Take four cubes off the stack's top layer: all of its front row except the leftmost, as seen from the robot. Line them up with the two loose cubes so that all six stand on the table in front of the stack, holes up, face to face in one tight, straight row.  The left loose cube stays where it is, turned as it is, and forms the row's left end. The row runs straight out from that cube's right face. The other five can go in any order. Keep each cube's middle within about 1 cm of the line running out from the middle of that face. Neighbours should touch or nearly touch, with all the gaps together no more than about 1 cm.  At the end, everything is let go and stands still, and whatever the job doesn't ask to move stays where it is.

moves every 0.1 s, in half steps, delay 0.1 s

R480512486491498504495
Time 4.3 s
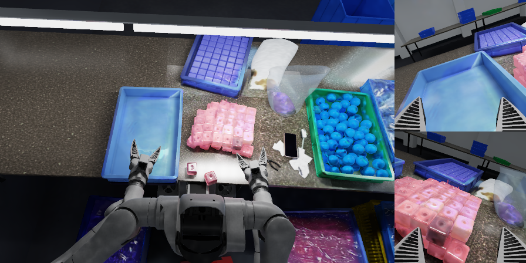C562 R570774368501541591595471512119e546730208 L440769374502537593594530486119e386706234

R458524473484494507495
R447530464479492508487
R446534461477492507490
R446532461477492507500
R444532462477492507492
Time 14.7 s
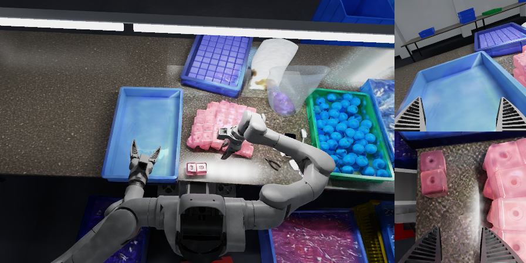C562 R541794376480598498510504599061e615723325 L440769374502537593594530486119e386706234

R560484556506504482496
R555486549503504483495
R545486545504504486500
R533486538504502489500
R524492526502500492500
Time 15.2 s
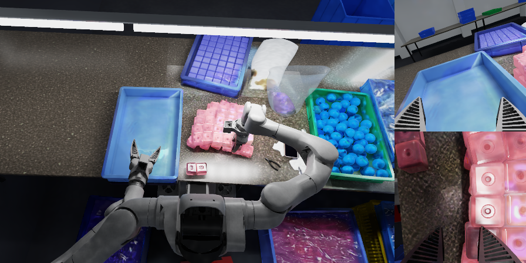C562 R553793384493600499514502599056e615713330 L440769374502537593594530486119e386706234

R519492523502500492500
R517494519501500494500e500468512
R512492519e501468510
R510488522504500498500
R510494515502502497500
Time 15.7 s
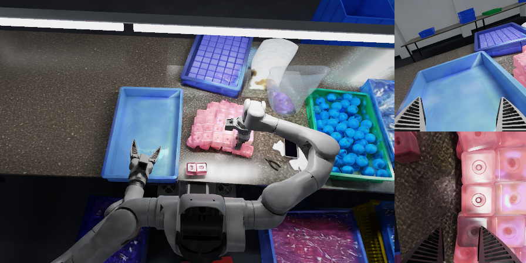C562 R558792387498600499515501599056e615707333 L440769374502537593594530486119e386706234

R508498510
R510498511502500497500e498474508
R512498512e499468509
R503488518
R499492513
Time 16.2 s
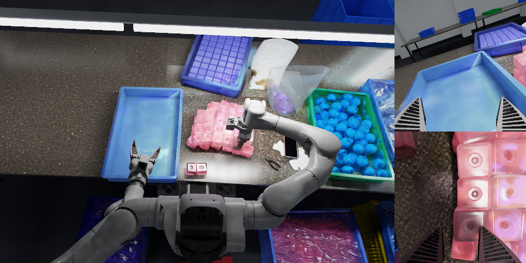C562 R561792389500600500515500599056e615703334 L440769374502537593594530486119e386706234

hold
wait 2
R497508510
R495516516499498497500
R497520510
R497518505e496486507
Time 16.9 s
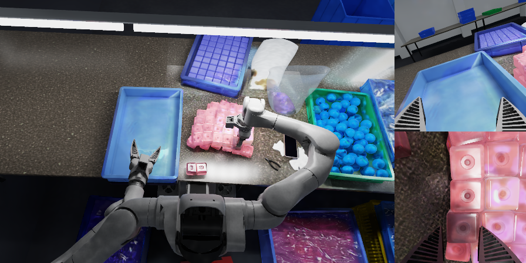C562 R560793391501600500515500599056e614703335 L440769374502537593594530486119e386706234

R501518503e501484503
R499508509
R499514506
R498522499
R499518497499500502494e500492500
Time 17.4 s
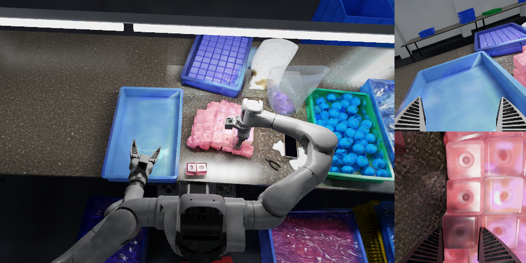C562 R560798392501600500515499599056e613701336 L440769374502537593594530486119e386706234

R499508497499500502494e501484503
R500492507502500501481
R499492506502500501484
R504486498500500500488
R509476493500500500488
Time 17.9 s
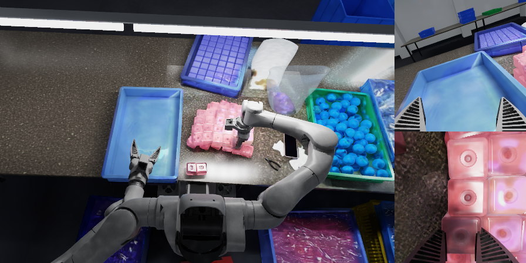C562 R560798391501600500515500599047e614699336 L440769374502537593594530486119e386706234

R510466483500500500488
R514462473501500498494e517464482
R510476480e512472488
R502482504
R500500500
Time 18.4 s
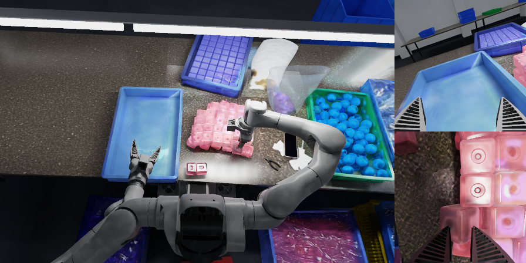C562 R562792387501600500514500599032e616695334 L440769374502537593594530486119e386706234

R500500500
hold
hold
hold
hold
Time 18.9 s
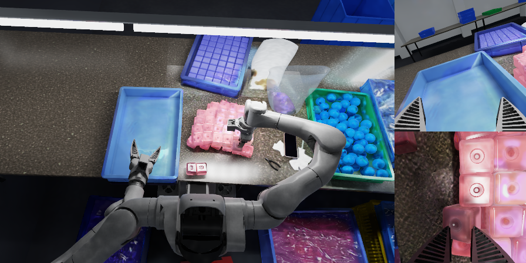C562 R562792387501600500514500599032e616694333 L440769374502537593594530486119e386706234

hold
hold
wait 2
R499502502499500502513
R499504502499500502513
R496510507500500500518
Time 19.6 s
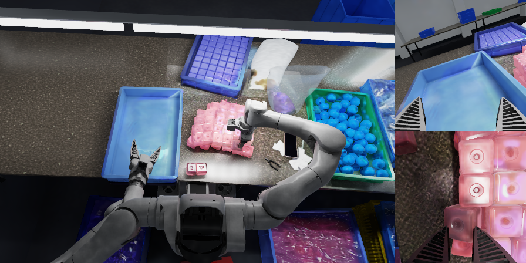C562 R562793387501600500515500599043e616695334 L440769374502537593594530486119e386706234

R494512510500500500512
R493508508500500500507
R495506509e493488508
R495506509e492486509
R495500516
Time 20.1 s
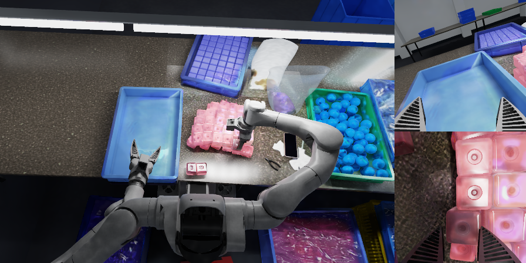C562 R561795388501600499515501599055e615695335 L440769374502537593594530486119e386706234

R495500513
R497502505
R495504504
R496504507
R495504504
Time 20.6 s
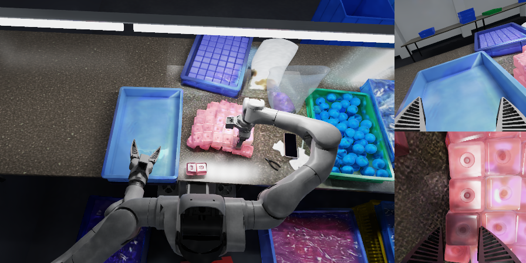C562 R560795392501600500515500599055e614694336 L440769374502537593594530486119e386706234

R496504500e498488503
R498502496e499488502
R500496504
R500498504
hold
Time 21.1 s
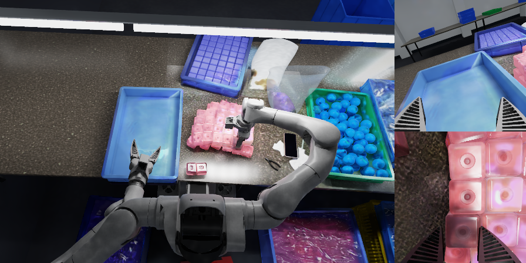C562 R560795391501600499515500599055e613693337 L440769374502537593594530486119e386706234

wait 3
R502506501
R501512503500498500500
R500510500
R501512498
R501514498
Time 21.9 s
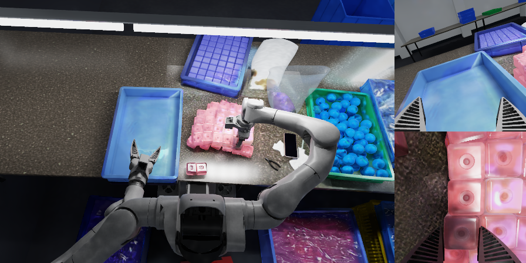C562 R560796392500600500514500599055e613693337 L440769374502537593594530486119e386706234

R501516498
R500514500
R500510500e499492502
R500508500500498500494e499488502
R499500502500500500494
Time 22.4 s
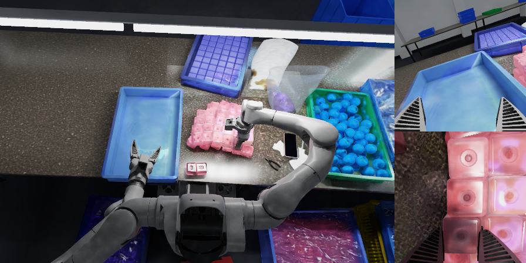C562 R560799391501600499514501599054e613693337 L440769374502537593594530486119e386706234

R499498502500500500481
R500500500500500500484
R500500500500500500488
R500500500500500500488
R500500500500500500488
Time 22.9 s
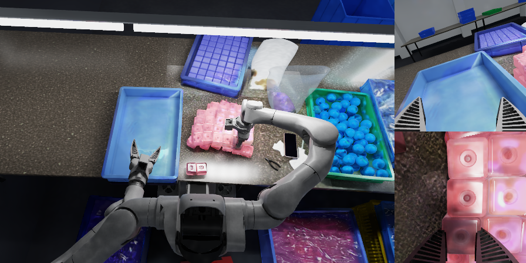C562 R560799392501600500514500599046e613692337 L440769374502537593594530486119e386706234

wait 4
R502488497
R505478496
R509464485
R515456471
R511468481
R505486496
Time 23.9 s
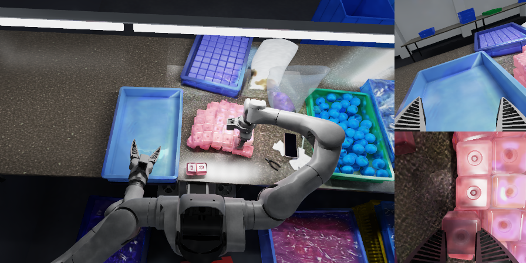C562 R561793388501600499513500599046e615689335 L440769374502537593594530486119e386706234

hold
hold
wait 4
R494502471
R488504446
R471512439499498502490
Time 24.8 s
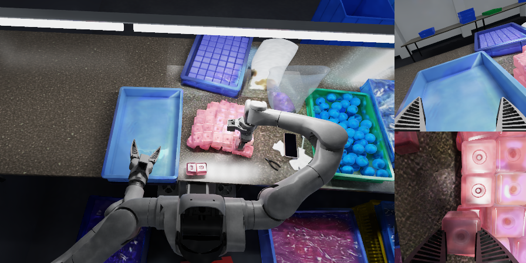C562 R561792383501600500513500599046e616689334 L440769374502537593594530486119e386706234

R460522439499496502490
R461524444497494501490
R456530453496492500490e479514523
R444534462497492501490e468514534
R443532471500492500490
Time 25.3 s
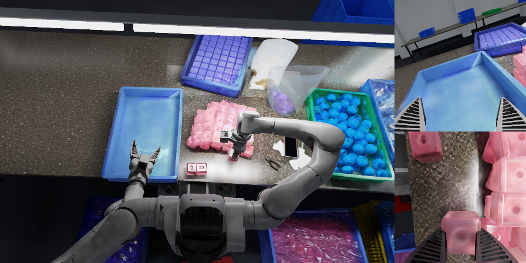C562 R550797372500600499509501600046e613694337 L440769374502537593594530486119e386706234

R444534469498492499490
R442538461497490501490
R444538462497492501490e460520532
R442538461496492500490e454514533
R436532474499490502490
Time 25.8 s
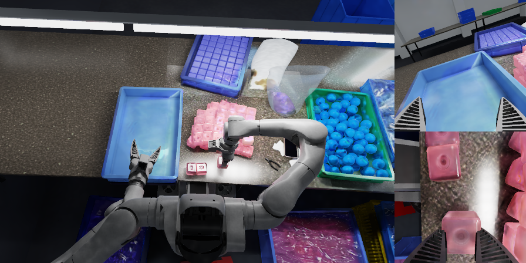C562 R538804365500600498503502600046e605700344 L440769374502537593594530486119e386706234

R440528476499490502490
R450528475497494501490
R452524479e456510523
R469514486e471490518
R481510500
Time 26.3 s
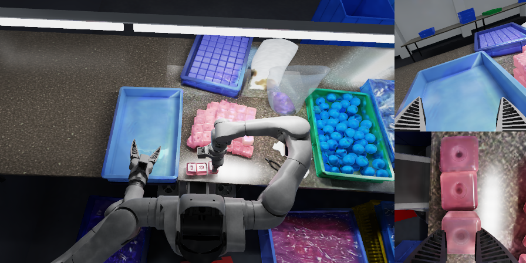C562 R526811359500600497498503600046e595704349 L440769374502537593594530486119e386706234

R484510507
R489510503e488478509
R493510496e489468510
R489498510502500501519
R489496510503500502519
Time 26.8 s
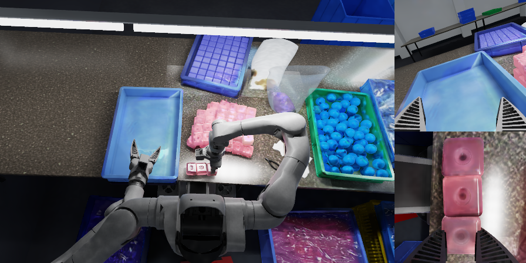C562 R524813359500600496498504600048e592699351 L440769374502537593594530486119e386706234

R495468504502500501514e497452505
R496440500e498426503
R493450512
R495480509
R496498500
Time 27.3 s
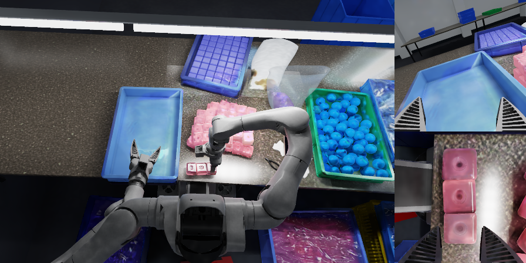C562 R524805360500600498498502600063e591690352 L440769374502537593594530486119e386706234

R497500498
R497500498
R497500498
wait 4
R513476522500504500500
R526452543500508500500
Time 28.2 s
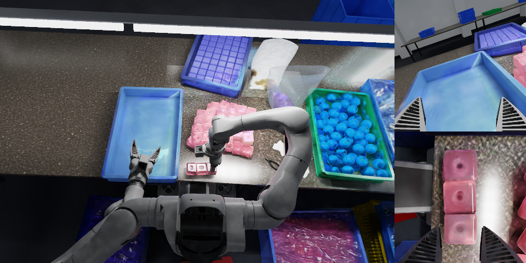C562 R523805359500600497498503600063e592689352 L440769374502537593594530486119e386706234

R535448567504510500500
R538456569505510499500e519436483
R538464562504510498500e512436484
R529464576507508500496
R536476577506508501500
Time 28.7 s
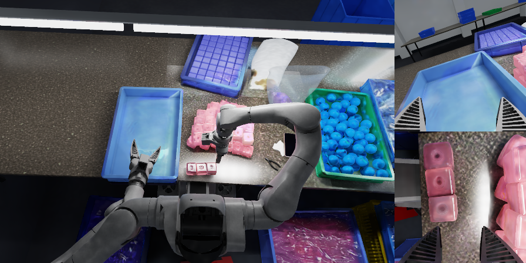C562 R532795371500600497506503600062e596678349 L440769374502537593594530486119e386706234

R538484569504508500500
R536490565503506499500e507480492
R532496559503506499500e503484495
R526494555
R521496543
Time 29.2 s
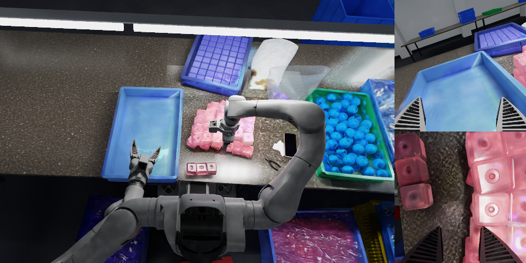C562 R541793386500600498512502599059e598674347 L440769374502537593594530486119e386706234

R517498534503502499500
R514500527503504499494
R513500524503502499494
R514502520
R510500518
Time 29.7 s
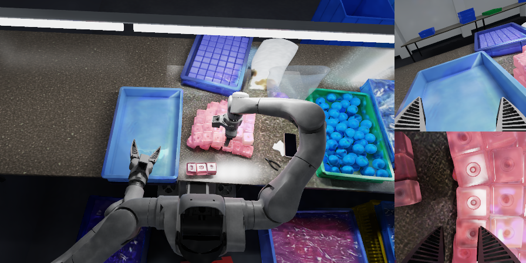C562 R543792391500600499513501599053e599674346 L440769374502537593594530486119e386706234

R510500518
R510500518501502498500
R510500515
R508500514
R509502512
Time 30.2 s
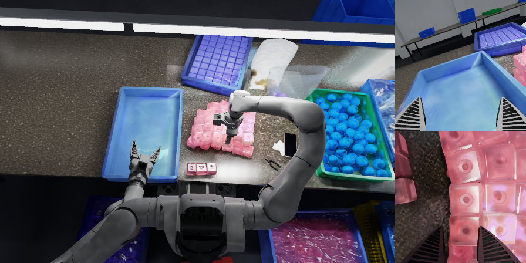C562 R545792394500600499515501599053e598674346 L440769374502537593594530486119e386706234

R507502509
R504502505
R504502505
R504502505
R504502505
hold
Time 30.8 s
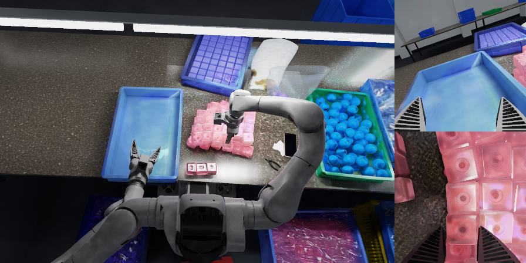C562 R546792395500600500514500599053e598674347 L440769374502537593594530486119e386706234

hold
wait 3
R500510500
R502522501
R502524501
R500520500
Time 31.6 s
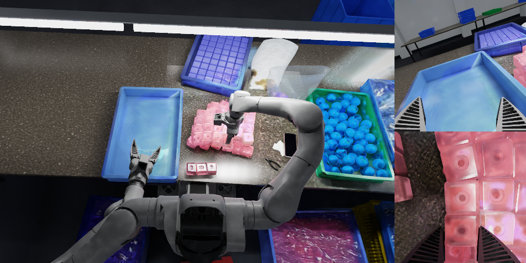C562 R546795395501600500514500599053e598675347 L440769374502537593594530486119e386706234

R499520502
R500522500
R500514500
R501506498
R500502500500498500480
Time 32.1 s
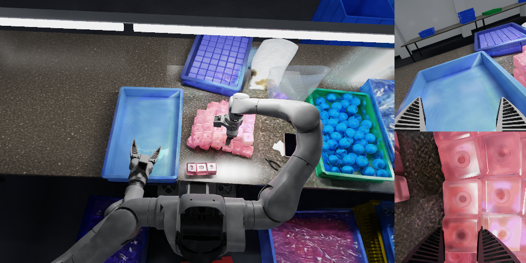C562 R546799395501600499514500599053e598678348 L440769374502537593594530486119e386706234

R500500500500498500480
R500500500500500500489
R500500500500500500489
R498500499500500500489
R502488497
R505478496
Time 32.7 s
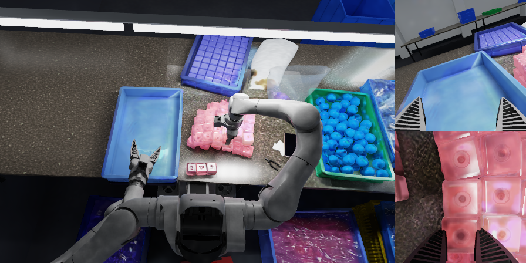C562 R546799395501600500513500599045e599677347 L440769374502537593594530486119e386706234

R509462485
R514452473
R510466480e523488481
R505484496e512502491
R501496503
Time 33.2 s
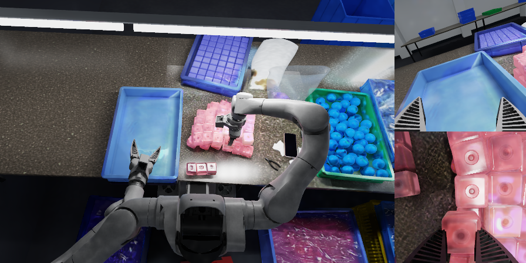C562 R548792392501600500514500599045e602674344 L440769374502537593594530486119e386706234

hold
hold
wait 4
R496502475
R491504448
R487514427499498502490
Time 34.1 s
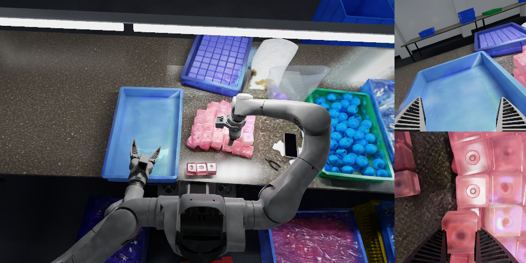C562 R547792387501600500513500599045e603675344 L440769374502537593594530486119e386706234

R489522428499496502490
R491524434497496501490
R487532439497492501490
R486542438497490501490
R487542439497490501490
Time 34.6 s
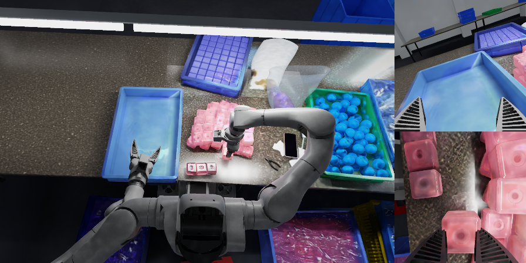C562 R544799373500600501507499600045e606678342 L440769374502537593594530486119e386706234

R486544441497490501490e494510506
R484548437497488501490e489510510
R482538448497488501490
R477532456496494500490
R473530463
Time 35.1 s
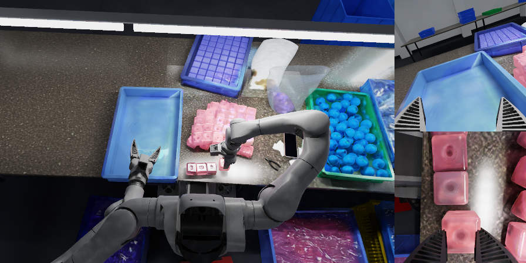C562 R541808362500600501499499600045e605682344 L440769374502537593594530486119e386706234

R477524477
R488520488
R494512494500500500505e488494509
R496508495e490488506
R497502498500500500519
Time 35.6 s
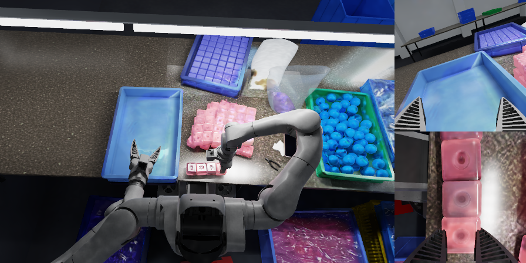C562 R537813359500600500498500600045e601684346 L440769374502537593594530486119e386706234

R497500498497502501519
R499470497497502501512
R501440498
R501454503
R502482504
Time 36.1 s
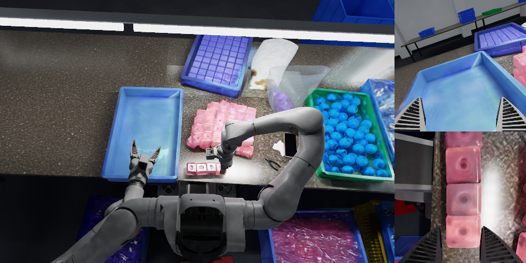C562 R536807358500600499498501600062e601681346 L440769374502537593594530486119e386706234

R501496498
R502498497
R502498497
hold
hold
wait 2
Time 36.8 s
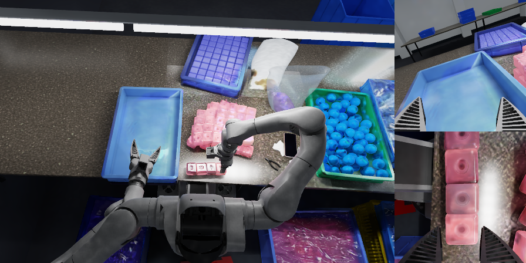C562 R536805359500600499498501600062e601678346 L440769374502537593594530486119e386706234

R498476522500504500500
R495454544500506500500
R490444575503508499500
R490446592504508498500
R490460594504508500500
R490474587504506500500
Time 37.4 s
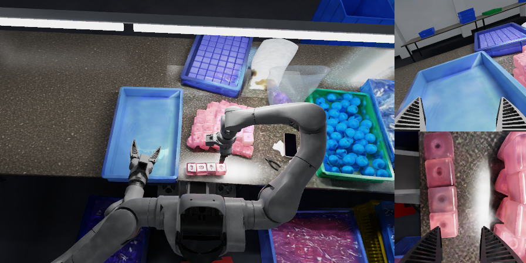C562 R535794373500600498506502600062e597673347 L440769374502537593594530486119e386706234

R489484573
R489492566503504499493
R490498559503504499493
R493504551
R493504540500502500500
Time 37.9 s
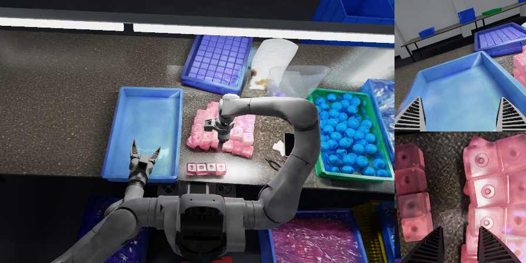C562 R534792387501600500509500600055e592672349 L440769374502537593594530486119e386706234

R496504530
R496506526
R497506521
R499506518
R500504516
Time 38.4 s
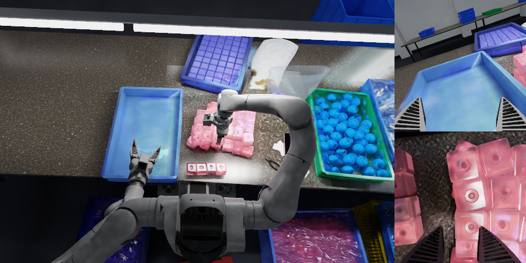C562 R532792394500600500511500599055e589673351 L440769374502537593594530486119e386706234

R499504513
R499504513500500500500
R499506513
R499506513
R500504507
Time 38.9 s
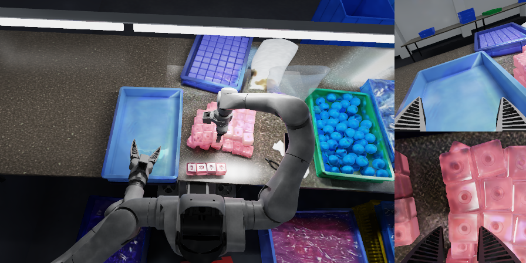C562 R532792397500600499511501599055e588673352 L440769374502537593594530486119e386706234

R501504505
R501504503
R501504503
R501504503
R501504503
R501504503
hold
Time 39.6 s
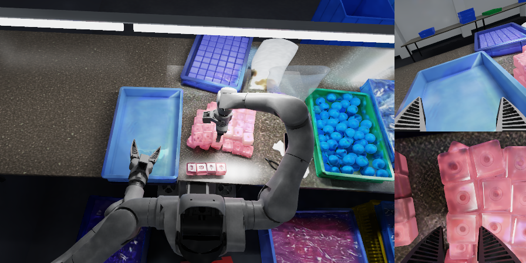C562 R532792397500600499511501599055e587674352 L440769374502537593594530486119e386706234

hold
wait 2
R501510498
R502522497500496500500
R502524497
R499520497
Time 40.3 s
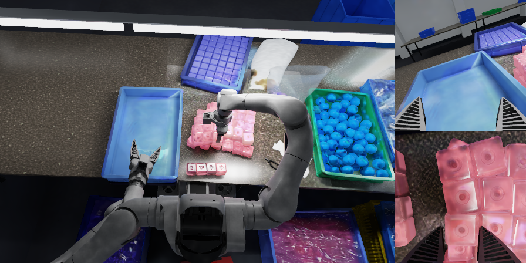C562 R533795397500600500509500600055e588675352 L440769374502537593594530486119e386706234

R499518497
R499518497
R500512500500500500494
R500504504500500500494
R500500504500500500481
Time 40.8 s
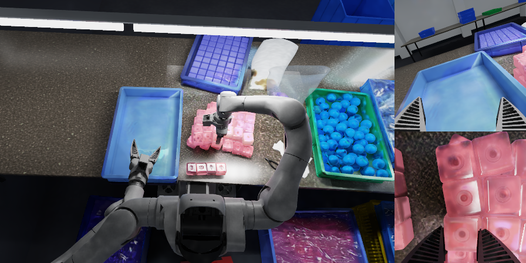C562 R532798397500600500509500600049e587677353 L440769374502537593594530486119e386706234

R500500500500500500485
R501500498500500500490
R501500498500500500490
R500500500500500500490
R502490497
R505478496
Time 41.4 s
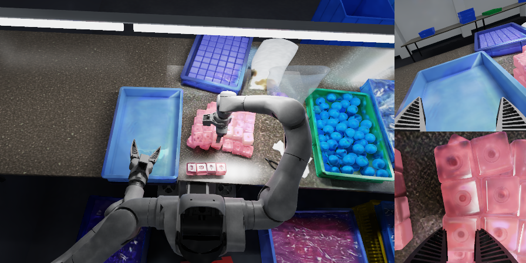C562 R532798397500600500509500600044e588676352 L440769374502537593594530486119e386706234

R511462486
R515452474
R510466480
R502482497e510498494
R499492502e505506499
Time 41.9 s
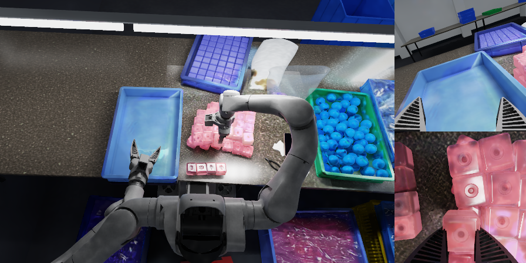C562 R535792394501600500508500600044e591672350 L440769374502537593594530486119e386706234

R498498499
hold
hold
hold
hold
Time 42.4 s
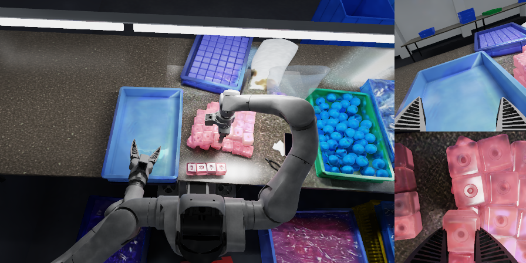C562 R535791394501600500509500600044e592673350 L440769374502537593594530486119e386706234

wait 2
R513502478500498500490
R527504455500496500490
R539504442500496500490
R542504437500496500490
R537502443
